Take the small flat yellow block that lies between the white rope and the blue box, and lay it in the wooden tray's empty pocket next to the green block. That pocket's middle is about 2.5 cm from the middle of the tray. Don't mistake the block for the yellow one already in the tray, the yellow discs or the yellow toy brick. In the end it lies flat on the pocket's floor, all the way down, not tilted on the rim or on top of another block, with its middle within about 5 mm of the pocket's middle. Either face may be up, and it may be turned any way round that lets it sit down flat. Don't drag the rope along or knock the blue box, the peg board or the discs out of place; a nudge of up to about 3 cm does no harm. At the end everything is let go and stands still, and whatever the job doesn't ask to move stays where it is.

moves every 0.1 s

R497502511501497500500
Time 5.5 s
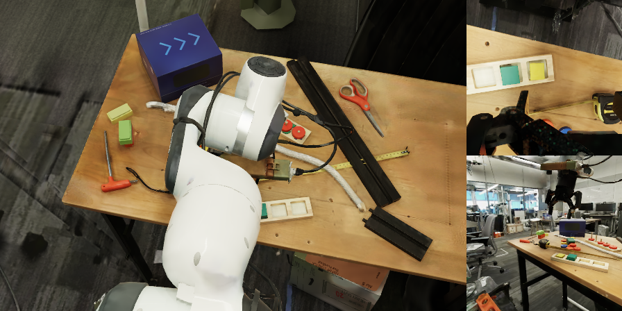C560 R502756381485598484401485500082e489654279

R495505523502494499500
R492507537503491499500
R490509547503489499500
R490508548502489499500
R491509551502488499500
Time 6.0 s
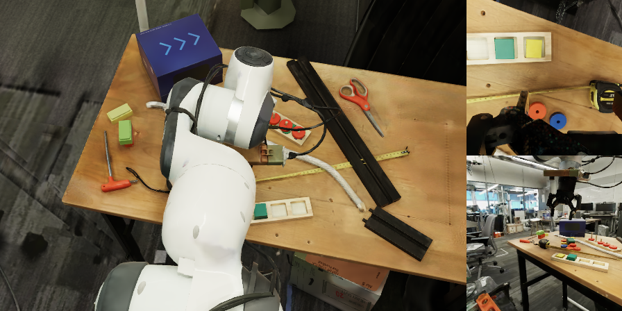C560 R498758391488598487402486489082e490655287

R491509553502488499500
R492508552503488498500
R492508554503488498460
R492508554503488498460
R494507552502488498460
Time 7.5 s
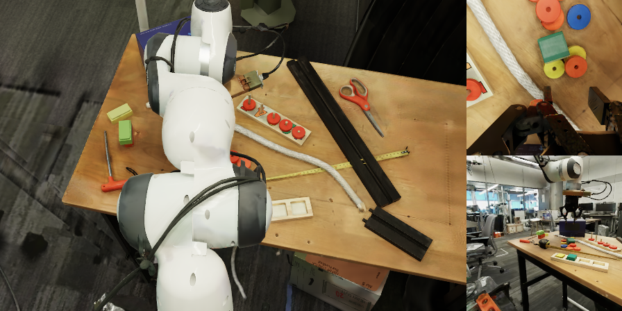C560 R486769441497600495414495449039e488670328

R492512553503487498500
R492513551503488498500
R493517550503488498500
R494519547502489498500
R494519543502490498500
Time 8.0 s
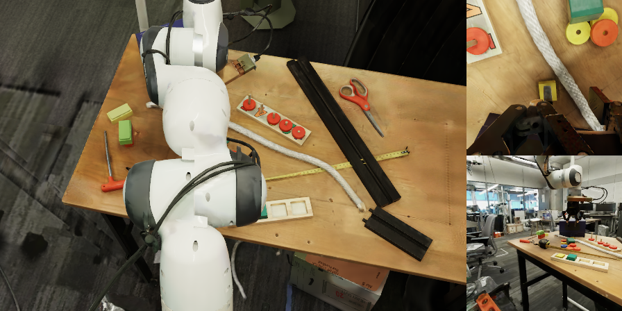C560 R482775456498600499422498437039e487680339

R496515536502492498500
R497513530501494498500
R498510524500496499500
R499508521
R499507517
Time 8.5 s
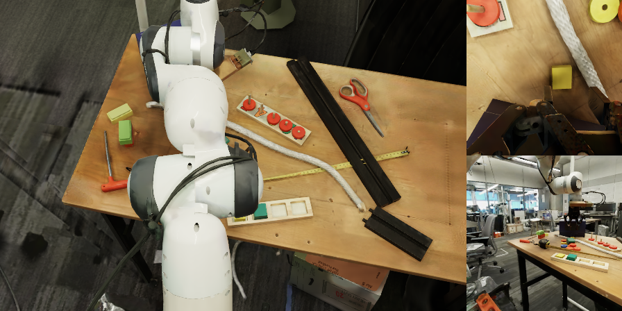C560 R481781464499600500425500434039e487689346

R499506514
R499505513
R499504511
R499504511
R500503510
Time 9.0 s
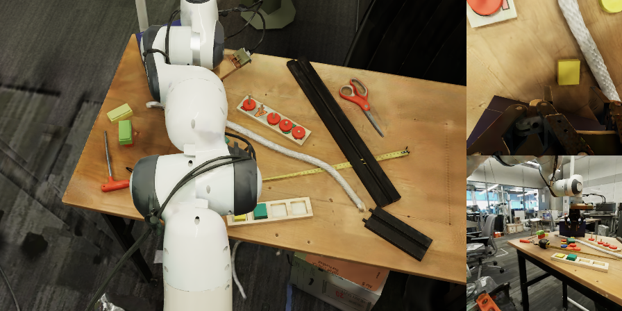C560 R480784467499600500425499434039e486693349

R500501508
R501499506
R501497504
R501496503
R500497503
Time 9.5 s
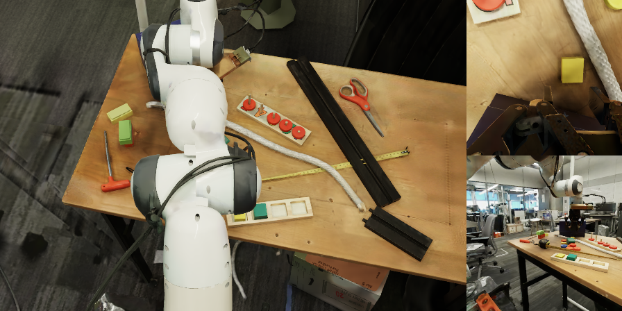C560 R480785468499600500426500433039e486695350

R500498502
hold
hold
hold
hold
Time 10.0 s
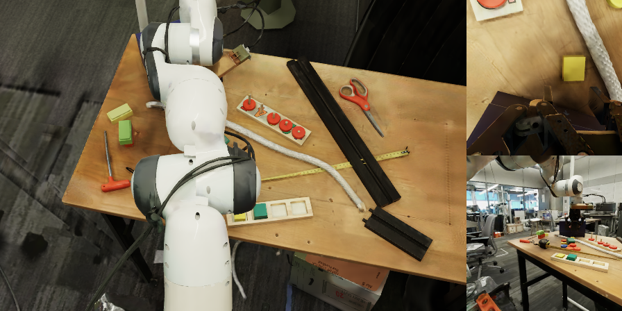C560 R480784469500600500426500433039e486697351

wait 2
R498509496
R497517493500498500500
R496523491
R496524491
R498518494
R499514496502499500500
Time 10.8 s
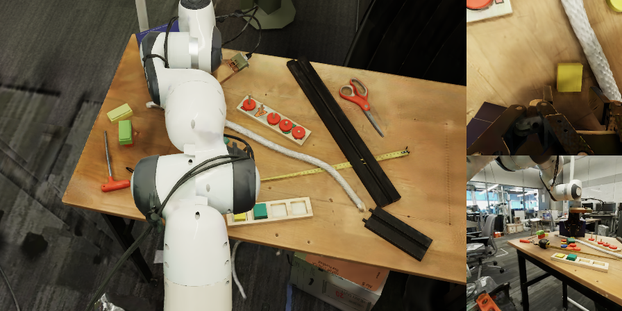C560 R479791467500600498427498431039e486697351

R500511498
R500511498
R500512498
R500511499
R500511499
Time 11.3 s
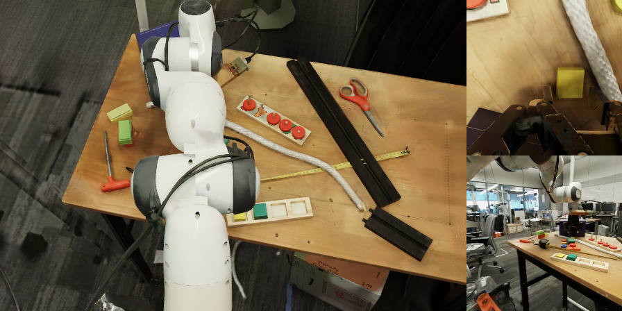C560 R479794466500600498428499431039e486697351

R501511500
R501509500
R501506500
R501504500
R501503500
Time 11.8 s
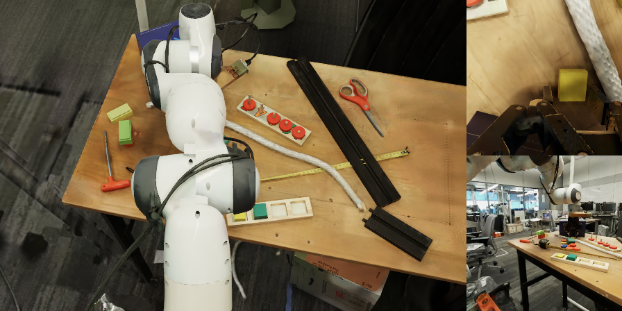C560 R479797467500600499428499431039e486698352

R501502499
R501500497
R501498497
R501497497
R501496497
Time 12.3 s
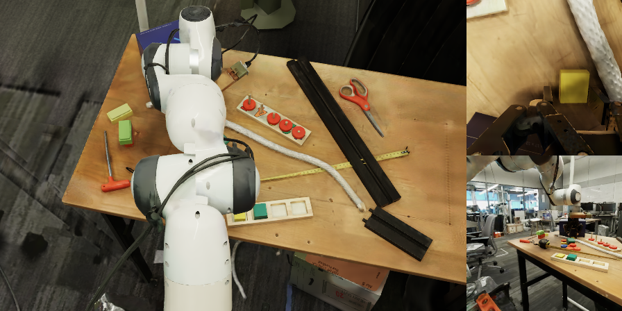C560 R479798467500600500428500431039e486698351

R501497498
R501498498
hold
hold
hold
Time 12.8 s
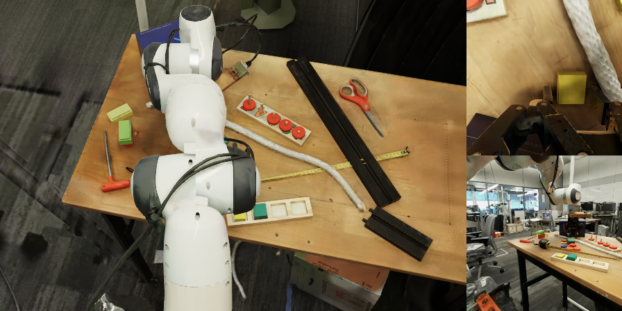C560 R479797466500600500428500431039e486696351

hold
hold
hold
R500500501500500500460
R500500501500500500460
R500500501500500500463
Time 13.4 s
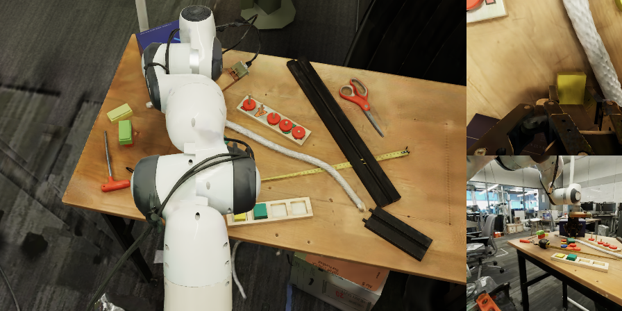C560 R479797466500600500428500431027e486696351

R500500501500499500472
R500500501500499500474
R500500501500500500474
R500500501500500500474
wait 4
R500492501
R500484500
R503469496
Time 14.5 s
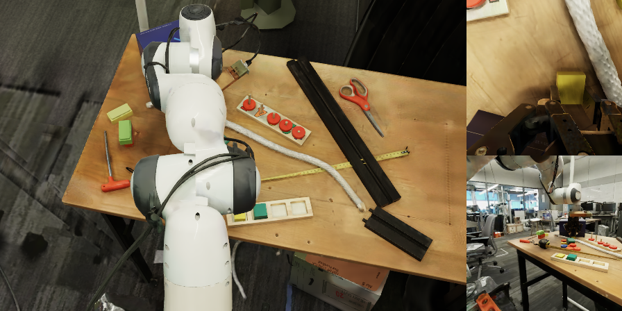C560 R479795467500600501428500431026e486695350

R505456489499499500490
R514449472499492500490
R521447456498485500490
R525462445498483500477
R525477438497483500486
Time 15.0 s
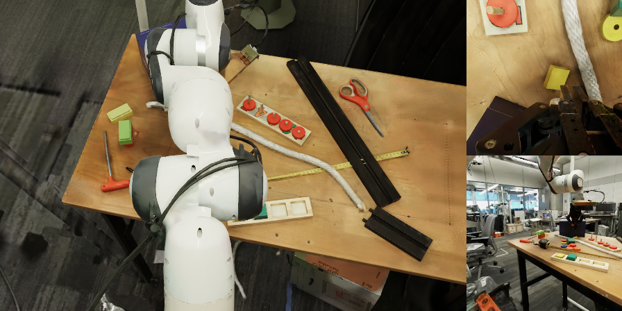C560 R486779460500600502437502422003e489685343

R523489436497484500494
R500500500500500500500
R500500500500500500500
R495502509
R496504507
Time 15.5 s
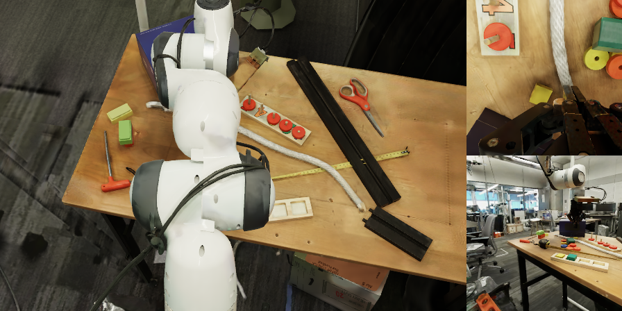C560 R490776453500600501444500417000e491678337

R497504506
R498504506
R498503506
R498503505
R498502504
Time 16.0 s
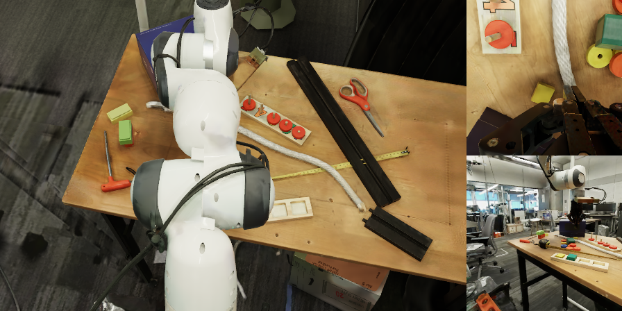C560 R489777454500600501443501418000e491679338

R499501502
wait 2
R500499498
R500499497
R500499497
R500499497
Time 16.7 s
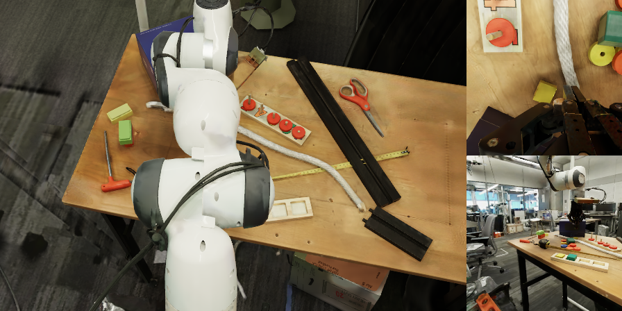C560 R489777455500600501442501418000e491680338

R500499498
R500499498
hold
hold
R498504507500507500540
R495509515500513500540
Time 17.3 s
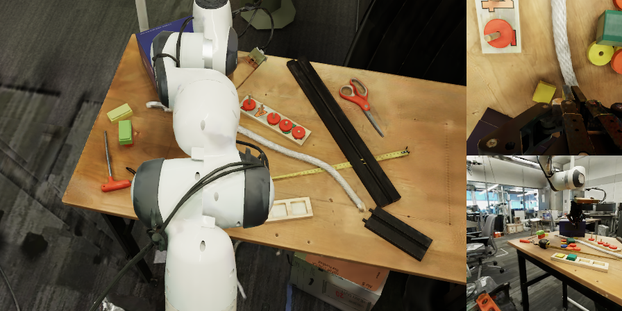C560 R489777455500600501440500420006e490680339

R493516523500518500538
R492523528500521500530
R493530527499522500522
R494533525499522501514
R496526519500516501506
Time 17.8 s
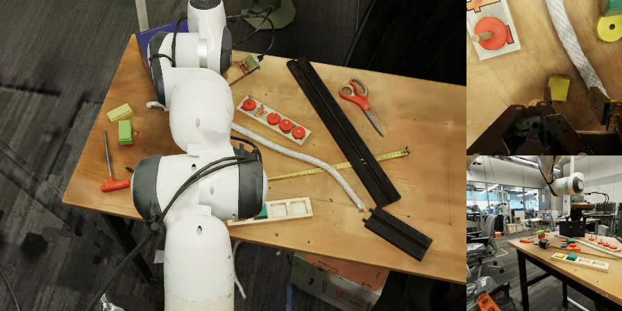C560 R486784461502600500422501438040e488687345

R498524514500511501500
R498520511501508502500
R498519509501507502500
R498516509502505502500
R498515509502503502500
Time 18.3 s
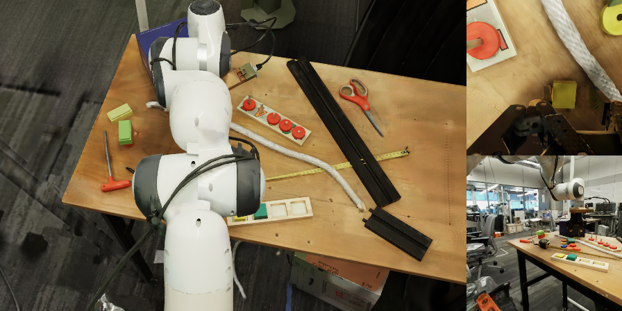C560 R486791462502600498416501445040e488692348

R498514509503502502500
R498514509503502502500
R498514508503502502500
R498514507502501502500
R498514507502501502500
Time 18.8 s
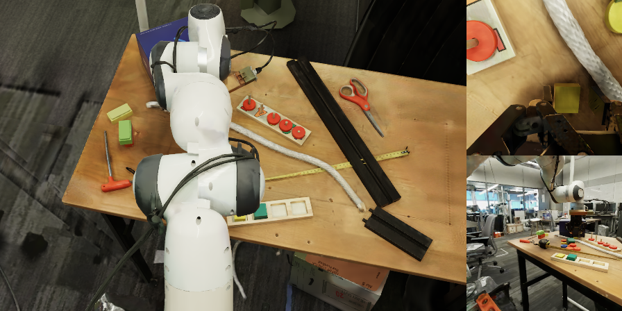C560 R486794463502600498416501446040e488693349

R498511507502501502500
R498508508503501502500
R498506508503501502500
R498504507503501502500
R498504507502501502500
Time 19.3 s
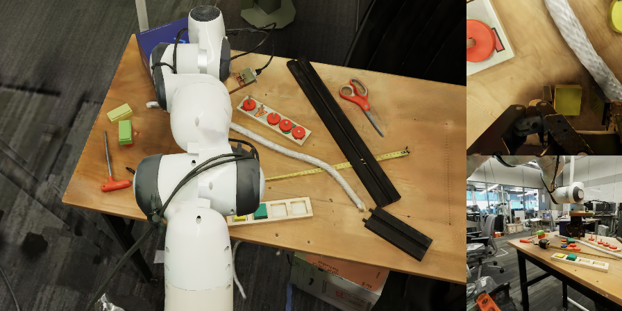C560 R486795463502600498416501446040e488694349

R498505506502501502500
R499505505
R500504504
R500502503
hold
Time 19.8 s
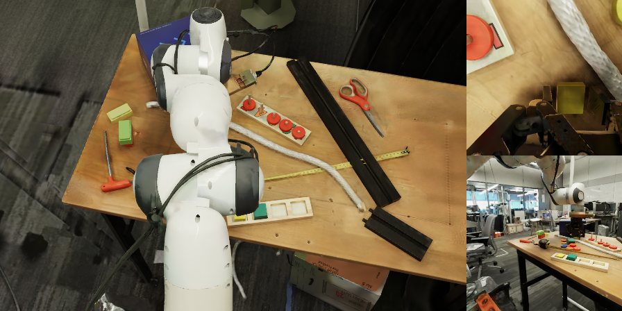C560 R486797465500600500415500447040e488695350

hold
hold
hold
hold
hold
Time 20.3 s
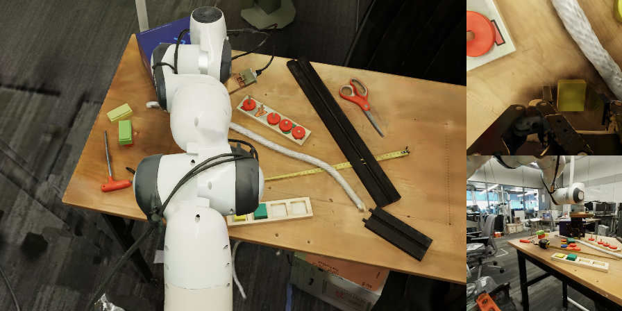C560 R486797465500600500416500447040e487695350

hold
R500500499500500500460
R500500499500500500460
R500500499500500500462
R500500499500500500471
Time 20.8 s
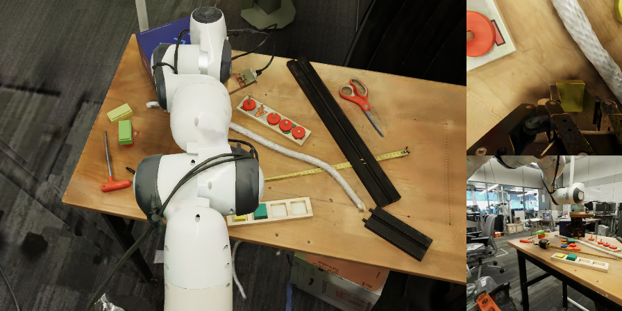C560 R486797465500600500416500446026e487695350

R500500499500500500474
R500500499500500500474
R500500499500500500474
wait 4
R500492498
R500484498
R502468494500499500490
R505453489500498500490
R512444473499490500490
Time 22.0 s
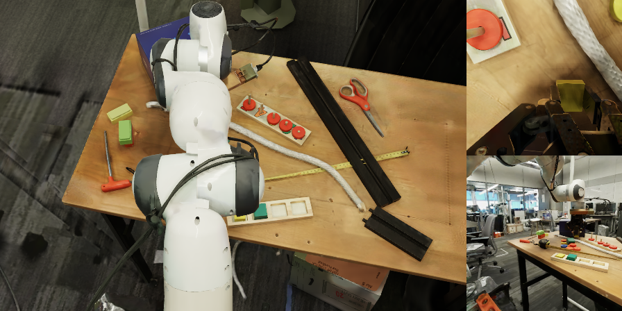C560 R486790465500600502417501445026e488691348

R520442457498483500490
R524457445498480500490
R526472439497480500490
R523484437497480500490
R521493438498481500490
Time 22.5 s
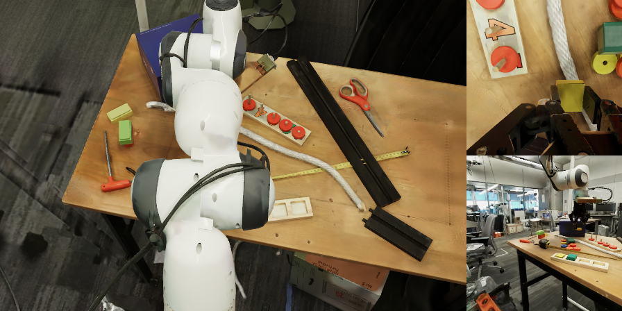C560 R495777452500600500432500427026e491678336

R520496441500481500490
R520497442501481500490
R513496455501486500490
R513495456501486500490
R513495455501485500490
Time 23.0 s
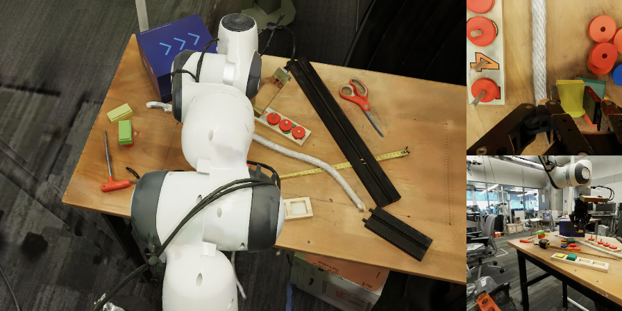C560 R503777436500600499448499415026e493669325

R516496451502483500490
R513495461502487500490
R513495459502487499490
R514495457502485500490
R516495453501483500490
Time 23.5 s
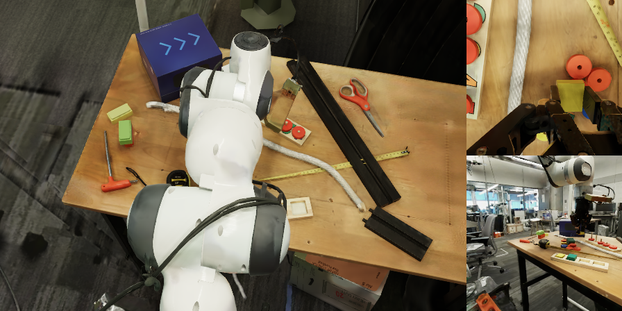C560 R510777423499600499465499406026e494663316

R512495462501487500490
R513495461502487499490
R514495459502485499490
R518496454502483499490
R514496463502487499490
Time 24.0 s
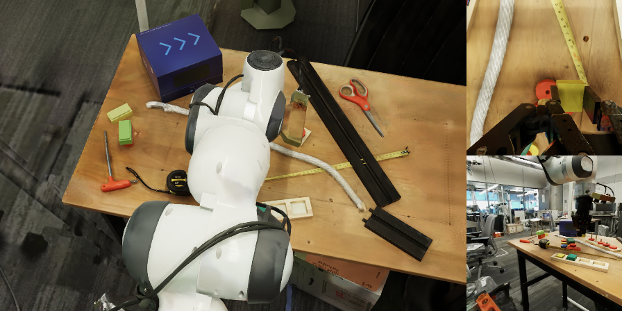C560 R516777410499600498482498402026e494659307

R516496461502487499490
R516497459502485499490
R519499454502483499490
R515498464502488499490
R515503463502488499490
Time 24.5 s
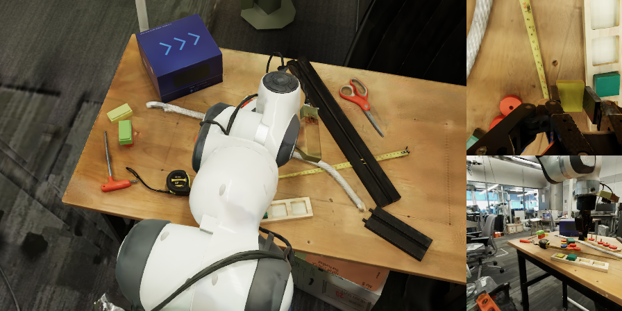C560 R523778398499600499499499400026e493656298

R514507464502488499490
R515510464502488499490
R514510467501490499490
R511510473501493498490
R508510480501496498490
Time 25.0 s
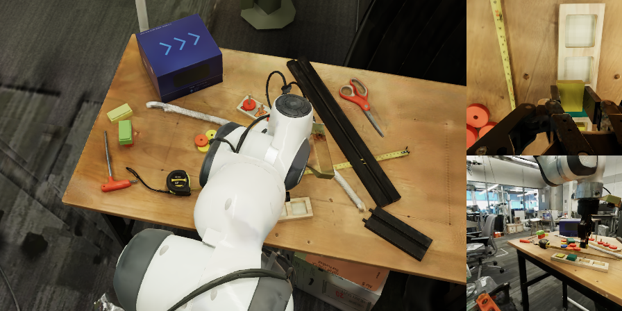C560 R527782388498600499511499401026e493656293

R506510484502497498490
R505509487501498498490
R505508489
R505506490
R506506491
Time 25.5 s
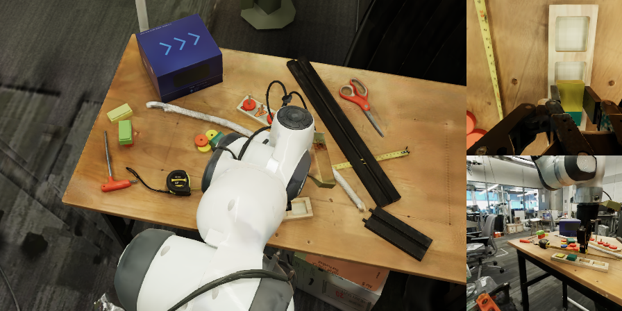C560 R528786384498600499512499401026e494655293

R506507491
R506506492
R506504494
R505502495
R505501497
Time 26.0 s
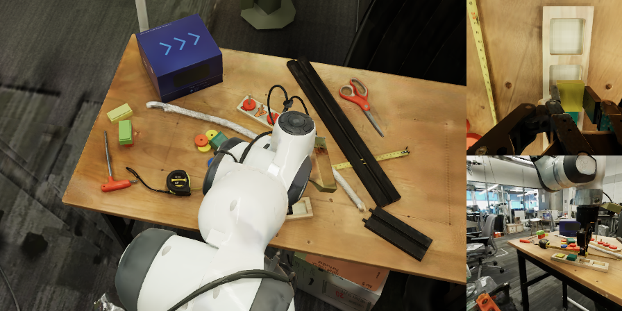C560 R529788383498600499512500401026e494655293

R504501497
R504501497
R504501497
R502500498
hold
